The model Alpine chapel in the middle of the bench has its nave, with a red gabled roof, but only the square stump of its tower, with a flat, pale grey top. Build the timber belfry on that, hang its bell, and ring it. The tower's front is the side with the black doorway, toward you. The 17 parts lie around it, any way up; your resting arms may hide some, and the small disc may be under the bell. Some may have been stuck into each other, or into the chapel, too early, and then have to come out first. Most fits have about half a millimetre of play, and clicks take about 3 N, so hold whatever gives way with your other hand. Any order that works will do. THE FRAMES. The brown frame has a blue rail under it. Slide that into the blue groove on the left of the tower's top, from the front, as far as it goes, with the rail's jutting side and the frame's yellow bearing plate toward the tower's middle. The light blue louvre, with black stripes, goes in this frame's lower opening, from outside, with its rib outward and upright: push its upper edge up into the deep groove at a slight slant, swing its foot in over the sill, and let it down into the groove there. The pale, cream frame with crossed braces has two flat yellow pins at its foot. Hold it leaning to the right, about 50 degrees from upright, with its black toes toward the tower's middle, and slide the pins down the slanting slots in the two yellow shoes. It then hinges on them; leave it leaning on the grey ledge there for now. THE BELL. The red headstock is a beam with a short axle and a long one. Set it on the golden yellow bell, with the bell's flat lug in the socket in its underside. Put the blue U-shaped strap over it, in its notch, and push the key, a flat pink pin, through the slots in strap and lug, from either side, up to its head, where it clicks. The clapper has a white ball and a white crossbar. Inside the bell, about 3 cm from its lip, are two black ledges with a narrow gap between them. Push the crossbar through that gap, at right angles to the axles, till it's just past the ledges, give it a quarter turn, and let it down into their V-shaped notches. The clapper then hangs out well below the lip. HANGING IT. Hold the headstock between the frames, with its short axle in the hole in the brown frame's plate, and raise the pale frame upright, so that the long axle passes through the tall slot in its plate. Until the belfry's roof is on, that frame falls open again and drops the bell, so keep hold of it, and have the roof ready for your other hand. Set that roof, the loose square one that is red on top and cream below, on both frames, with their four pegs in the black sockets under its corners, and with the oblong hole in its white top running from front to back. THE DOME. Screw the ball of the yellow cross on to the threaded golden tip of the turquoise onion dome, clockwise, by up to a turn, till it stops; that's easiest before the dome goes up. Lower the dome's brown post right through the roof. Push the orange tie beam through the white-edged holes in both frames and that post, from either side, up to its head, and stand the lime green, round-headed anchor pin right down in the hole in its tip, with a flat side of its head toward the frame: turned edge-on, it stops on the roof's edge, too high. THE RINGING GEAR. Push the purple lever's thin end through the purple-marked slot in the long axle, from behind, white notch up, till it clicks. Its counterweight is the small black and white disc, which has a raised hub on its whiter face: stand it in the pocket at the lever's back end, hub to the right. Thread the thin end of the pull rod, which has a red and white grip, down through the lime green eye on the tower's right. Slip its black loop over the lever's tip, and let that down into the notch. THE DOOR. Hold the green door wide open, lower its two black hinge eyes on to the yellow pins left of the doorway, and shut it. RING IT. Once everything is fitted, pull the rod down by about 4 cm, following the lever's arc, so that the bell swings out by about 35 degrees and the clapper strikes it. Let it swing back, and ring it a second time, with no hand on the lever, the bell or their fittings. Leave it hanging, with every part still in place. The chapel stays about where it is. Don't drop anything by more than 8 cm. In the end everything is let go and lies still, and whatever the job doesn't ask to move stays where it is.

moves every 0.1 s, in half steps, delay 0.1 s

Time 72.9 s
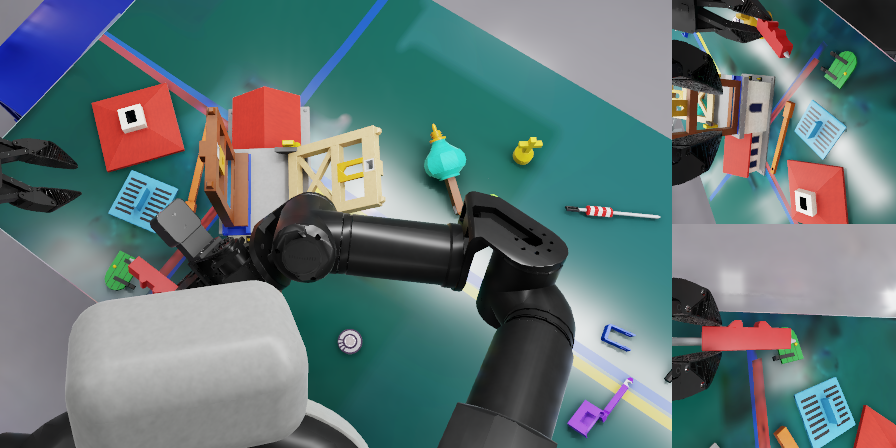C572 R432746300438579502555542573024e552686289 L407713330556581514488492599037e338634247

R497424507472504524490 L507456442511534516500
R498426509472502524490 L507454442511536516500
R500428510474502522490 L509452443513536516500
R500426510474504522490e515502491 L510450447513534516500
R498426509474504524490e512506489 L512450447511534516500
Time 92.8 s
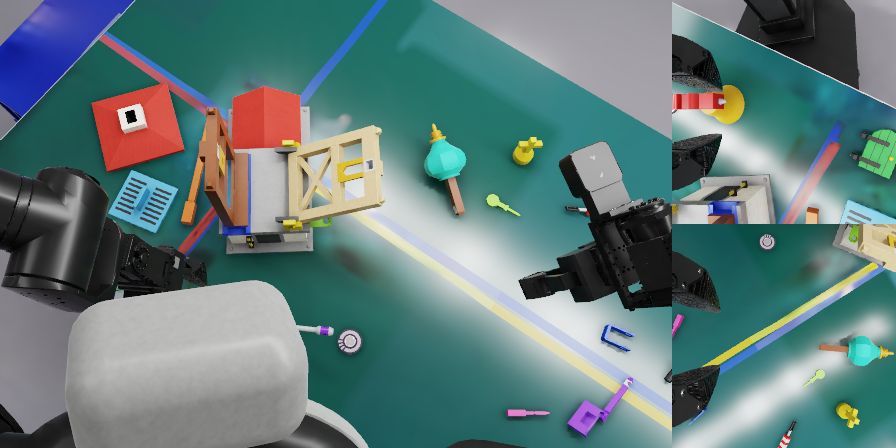C572 R570713298491599513591504540054e600640228 L443741297521598498514500599042e374617296

R536542485485480487500 L431484522
R536546485485480487500 L431484522501498504500
R534542485487482486500 L433484520
R530544486487482488500 L433484522501498504500
R528548486485482489500 L431484522
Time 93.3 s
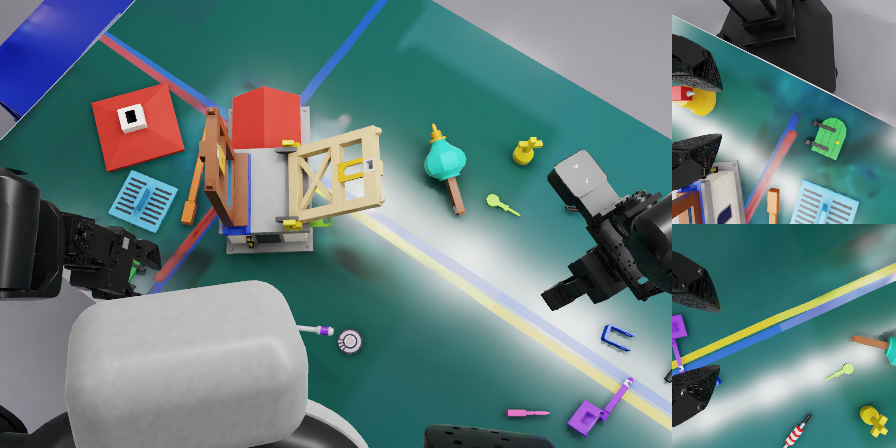C572 R580723296502600502584498554054e600636233 L426737302517598498514499599042e360616283

R525548485485482489500e495472526 L435484521500496502500
R525550485485482489500e488446533 L435484521500496502500
R535548483485482485500 L431484522499498504500e469496445
R533548481485484487500 L435484521e475494448
R529548484485484489500e482462553 L432484526501496504500
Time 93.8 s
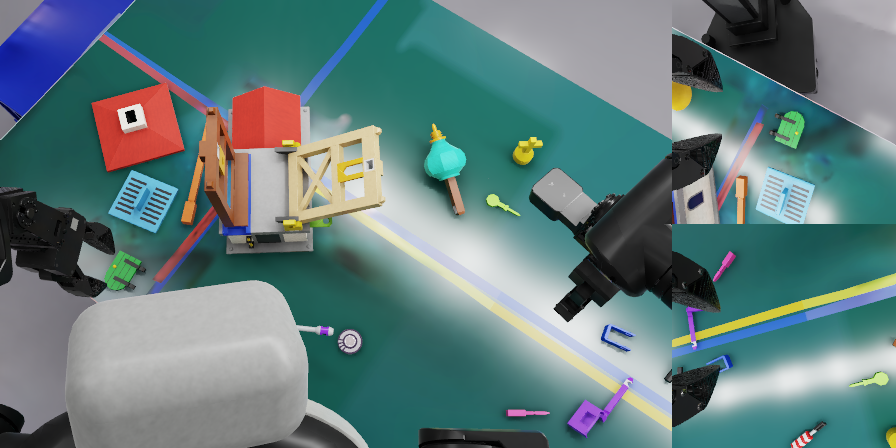C572 R588735294514599492574495567054e598630241 L410733308515599498514500599042e350617270

R532548485485482487500e479466559 L429486524
R538546484485482485500 L431486524501498504500
R536554485483482487500 L458492513
R540560488483480485500 L483498506
R528546486485484489500 L496500501
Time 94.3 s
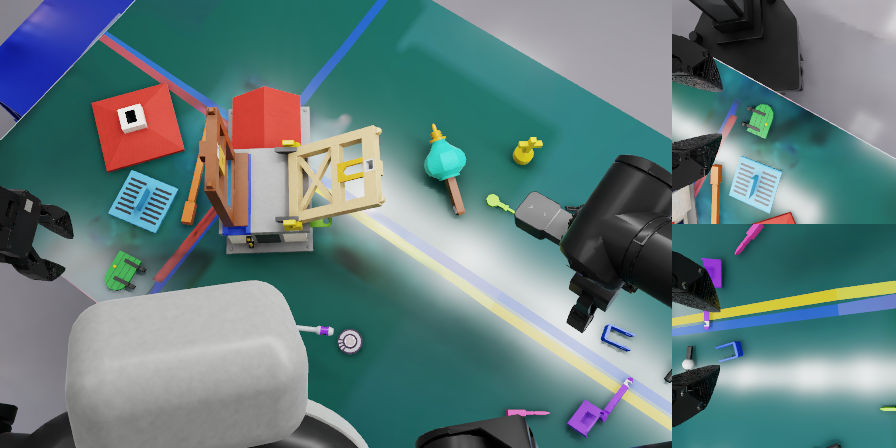C572 R598748292529594483561496579054e593626256 L399730312513599498513500599042e347615261

R528548486487484488500
R531550492487482486500
R528544486487484488500
R520538490490488492500
R519532494493490493500
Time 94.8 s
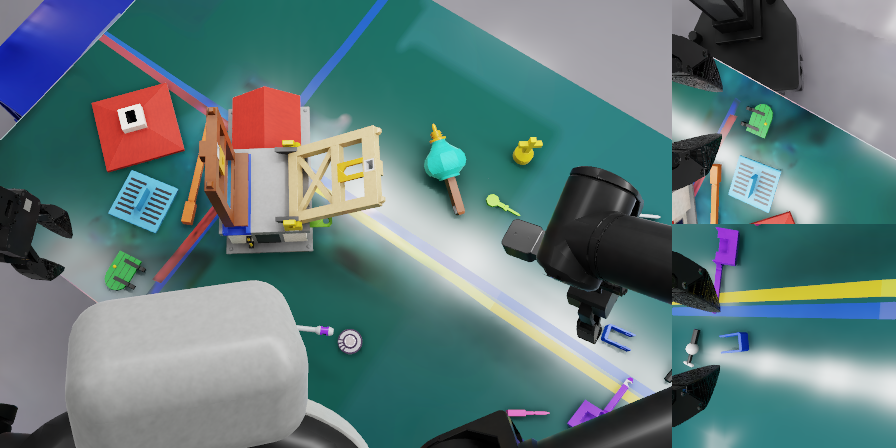C572 R604758290539590480550498586054e589630266 L398730312512599499513500599042e347615261

R515528495493492495500
R511522494495494495500
R509518496497496496500
R507516496497496496500
R508512498
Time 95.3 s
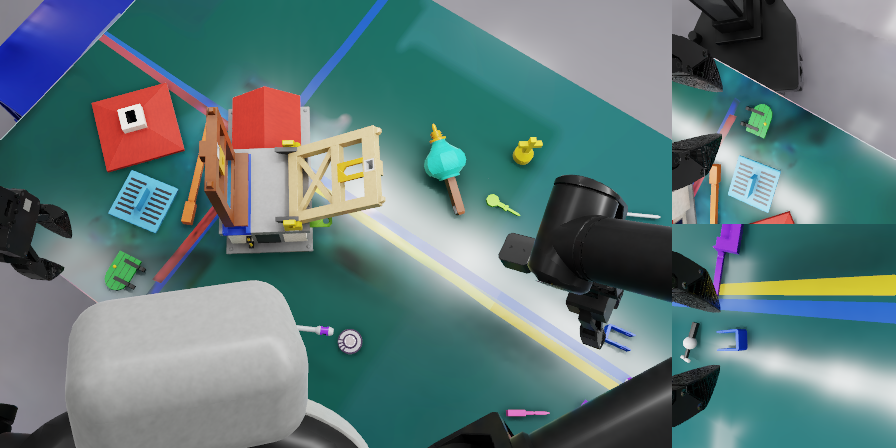C572 R608763289544587478546499589054e587634271 L398730312512599499513500599042e347615261

R504512499498496498500
R506510499
R504510499498496498500
R506510499
R502506498
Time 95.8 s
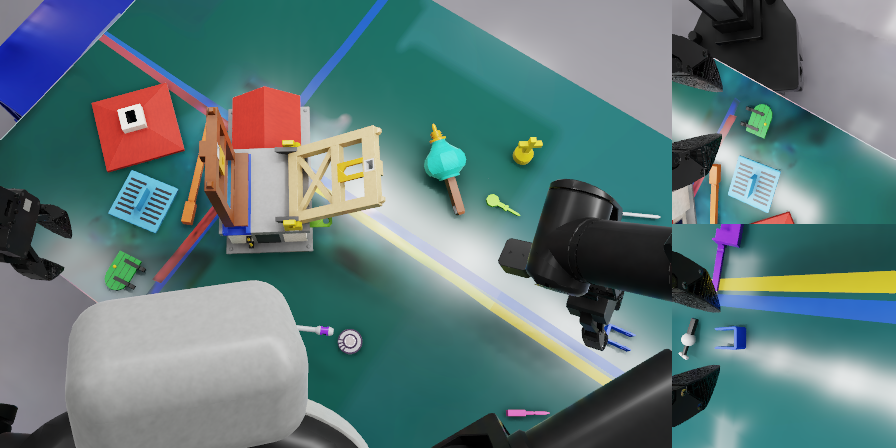C572 R609765288546586478543500590054e587636273 L398730312512599498513500599042e347615261

hold
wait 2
R504516497
R509530494
R509528492
R509522492
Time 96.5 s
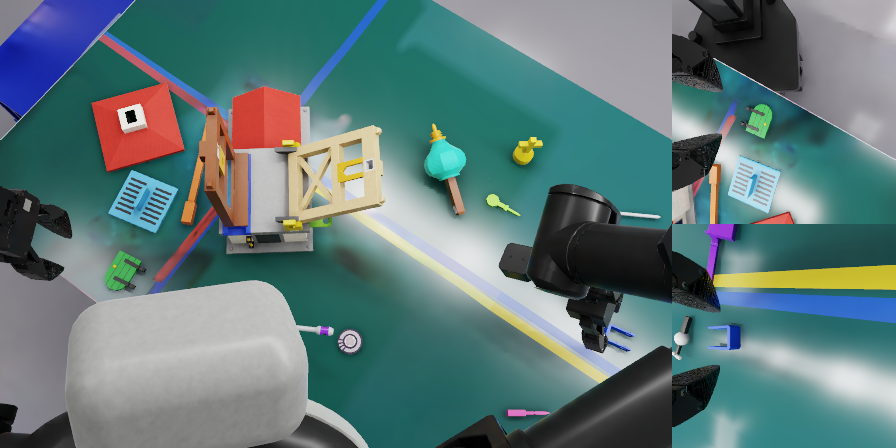C572 R611769287546586478543500590054e586639274 L398730312512599498513500599042e347615261

R507520496
R509518494
R507514496
R505512497
R505512497
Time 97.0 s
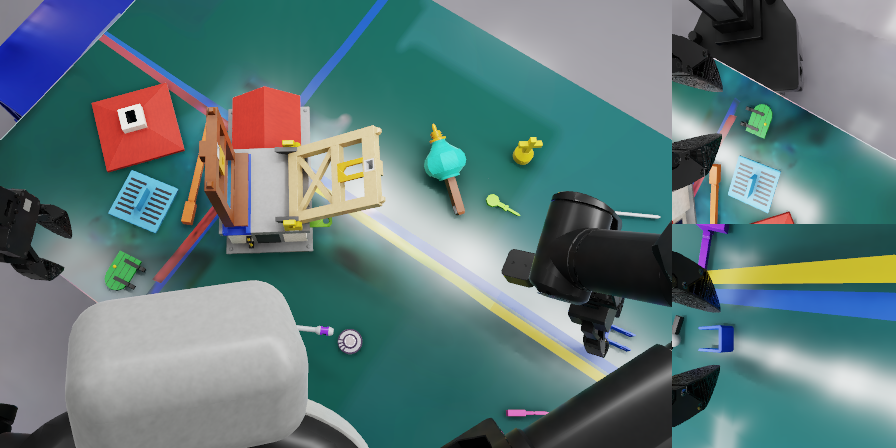C572 R613773287546586478543500590054e587642274 L398730312512599498513500599042e347615261

R505512497
R505510497
R502508500
hold
hold
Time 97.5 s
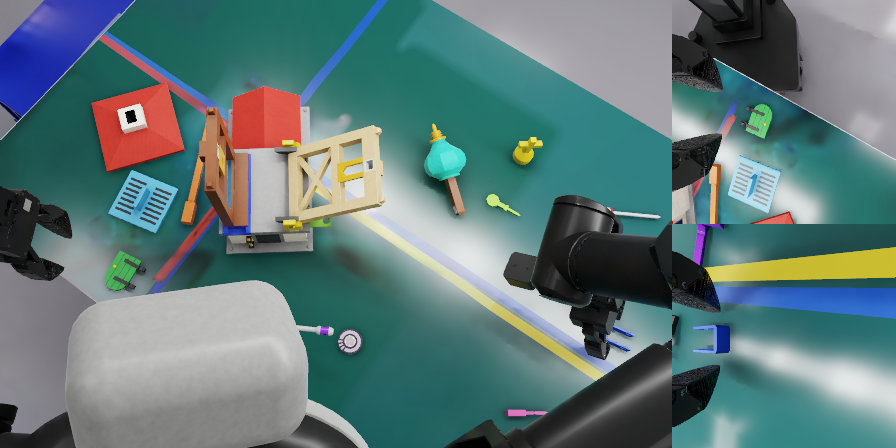C572 R613775286546586478543500590054e587643274 L398730312512599498513500599042e347615261

hold
hold
R500500500500498500460
R500500500500498500460
R500500498500500500460
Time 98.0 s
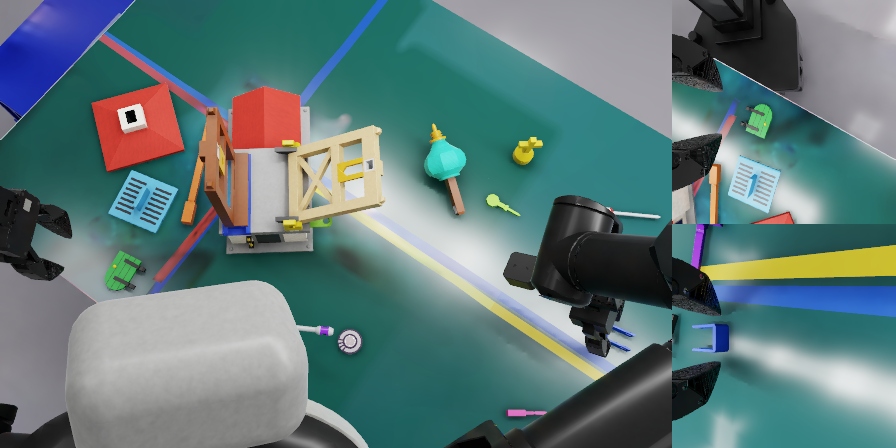C572 R613775286546586478543500590028e587643274 L398730312512599498513500599042e347615261

R500500500500500502472
R500500500500500502473
R500500500500500500473
hold
hold
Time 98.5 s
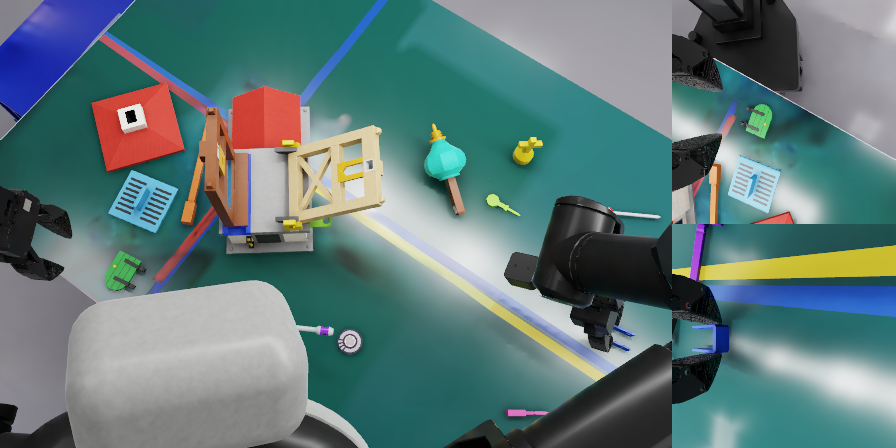C572 R613775286546586479543500590028e587641273 L398730312512599498513500599042e347615261

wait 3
R492468500501500504490
R482438500502498508490
R460440506505498513490
R442456506508498519490
R433466503508496521490
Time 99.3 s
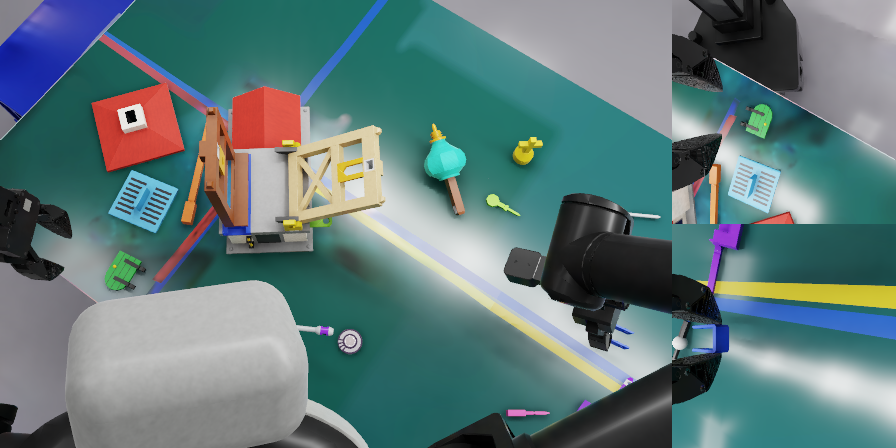C572 R604765286537591482541502591028e590633266 L398730312512599498513500599042e347615261

R460478502505498513490
R458480504505498513490e513488465
R444478503506498517490e518488456
R427474502506498521490
R456482505505498513490
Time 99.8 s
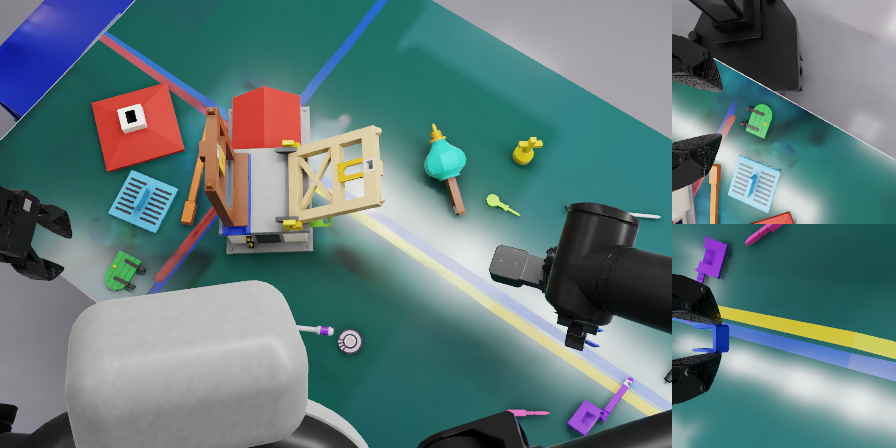C572 R591760287524596486538504592028e593628257 L398730312512599498513500599043e347615261

R456484505505498513490
R443480501506498517490
R429474502507496523490
R456482503505498513490
R458484502504498511490e509500472
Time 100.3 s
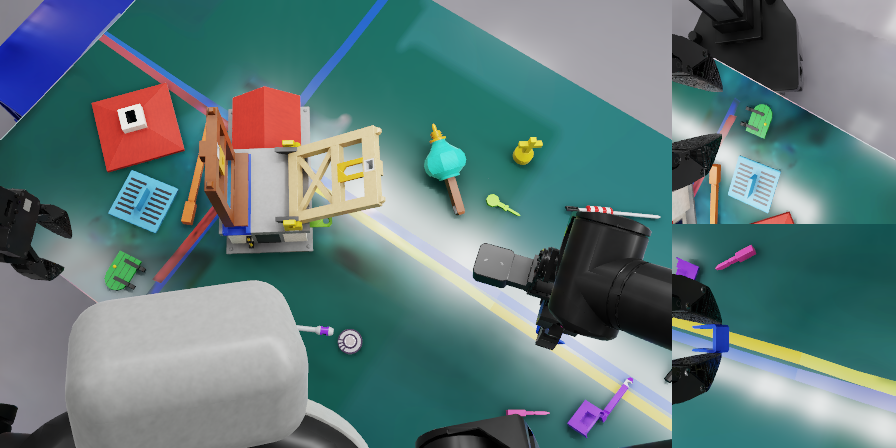C572 R578755287511599491535505593028e594624250 L398730312512599498513500599042e347615261

R441480502506498517490
R427476502507496523490
R458484502505498513490
R458484502505498513490
R441482502506498517490
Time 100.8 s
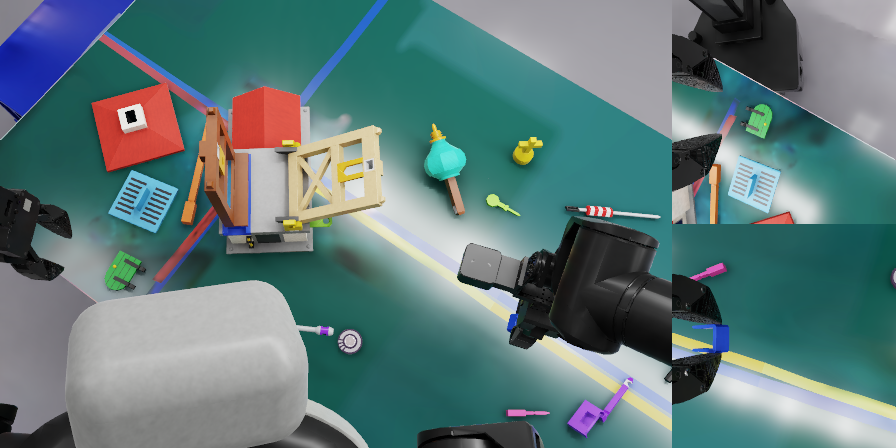C572 R563750287496600495532506595028e595623244 L398730312512599498513500599042e347615261

R427478502506498521490
R456486503505498513490
R456486505505498513490
R442484504506498517490e508514478
R427482502506496521490e510518478
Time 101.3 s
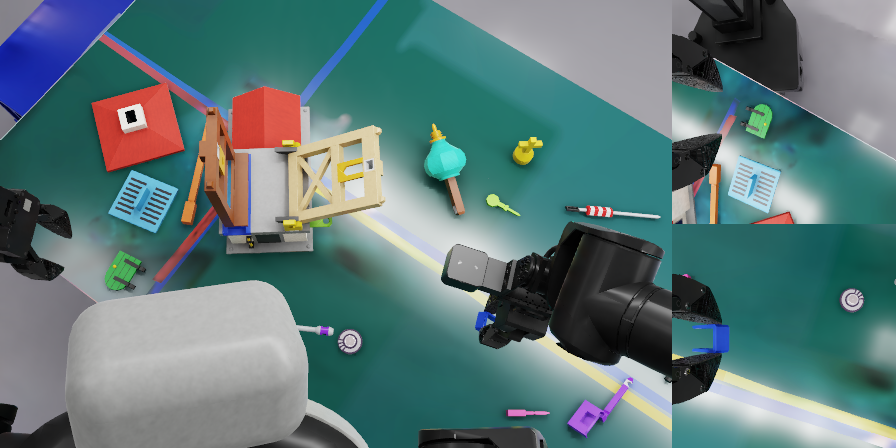C572 R548746288480598500529506596029e596623240 L398730312512599498513500599043e347615261

R453488501505498513490
R455490501505498513490
R439488502506498517490
R425486501504496522490
R452490504503498514490
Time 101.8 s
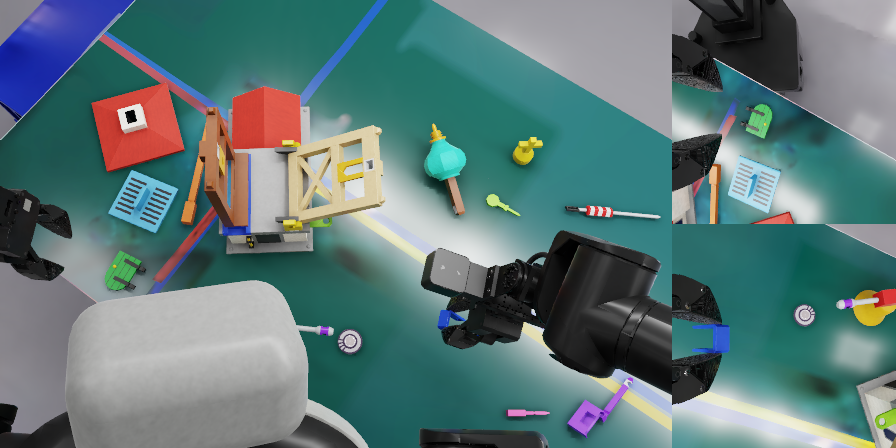C572 R535744288467595502525506597029e597627237 L398730312512599498513500599043e347615261

R454490503505498513490
R440490504506496519490
R424490499507496523490
R455494499503498514490
R453494497503498514490
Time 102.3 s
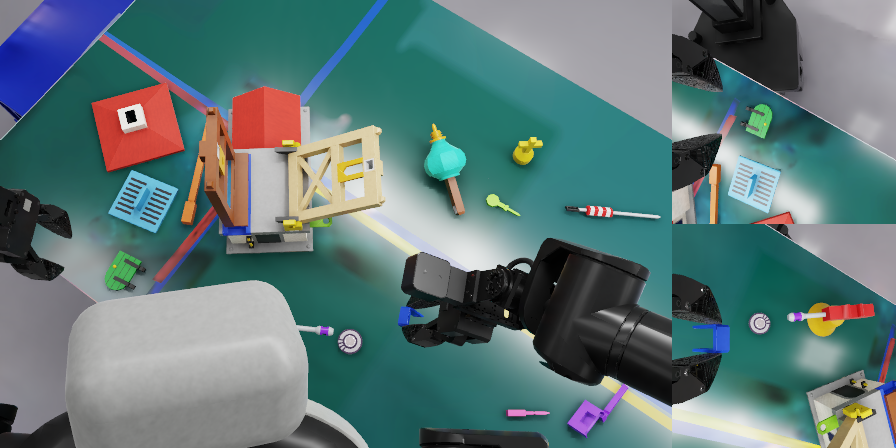C572 R521741288454589505522506597029e599633236 L398730312512599498513500599042e347615261

R437494502506498517490
R423492501506496521490
R451496500503498514490
R453496499503498514490
R439496502506496517490
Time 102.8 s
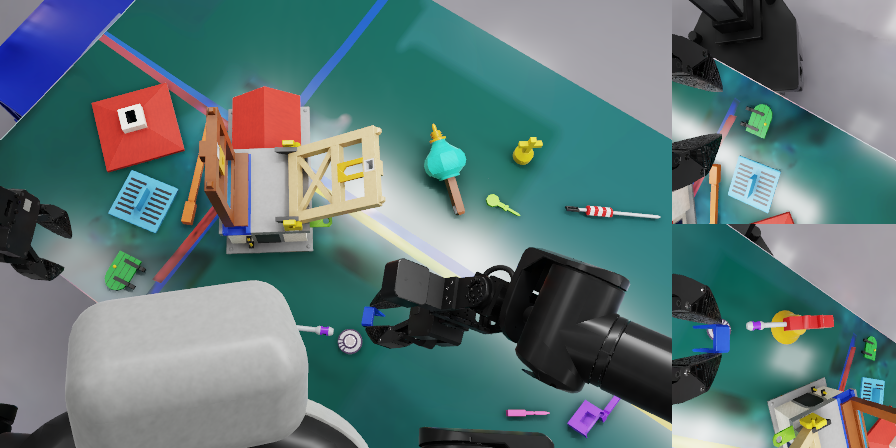C572 R506740289441581508519504598029e600647234 L398730312512599498513500599043e347615261

R422494499504496522490
R449496500503498514490
R449494500503498516490
R439496500506498519490
R424494499505498524490
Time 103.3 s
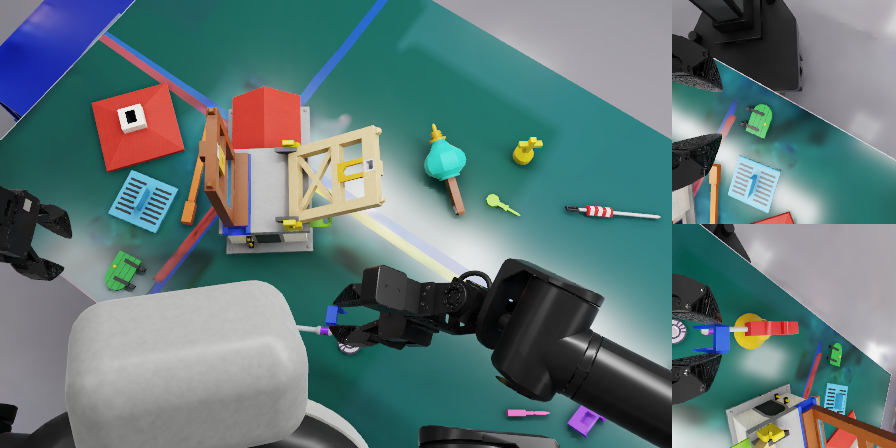C572 R492738289430571510516502599029e599663231 L398730312512599498513500599043e347615261

R453498499501498514490
R453498501503498514490
R446500505505498515490
R438500498504498518490
R451500502503498514490
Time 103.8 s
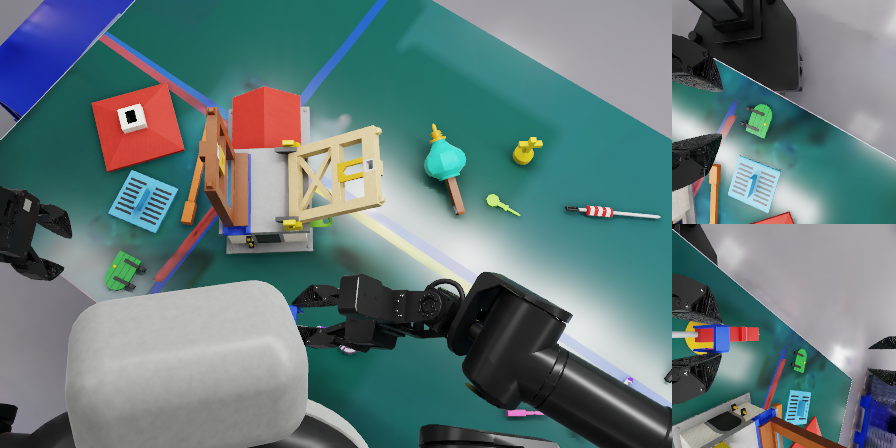C572 R478737289421560511513500599029e594679229 L398730312512599498513500599043e347615261

R462506502500498510490
R470510502502498510490
R476510503502500508490
R484510499499500504490
R485508499501500504490
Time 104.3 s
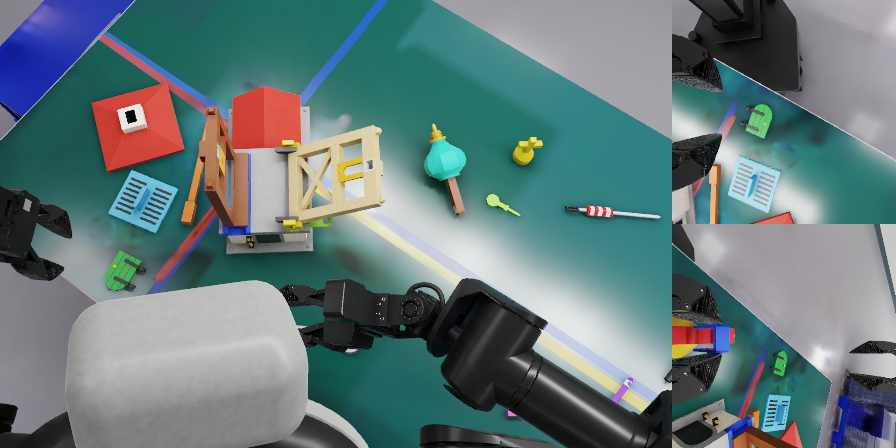C572 R470739289416554510512500599029e589687229 L398730312512599498513500599043e347615261

R488506502
R490508500499500504490
R488506502
R490508502500500502490
R492504500
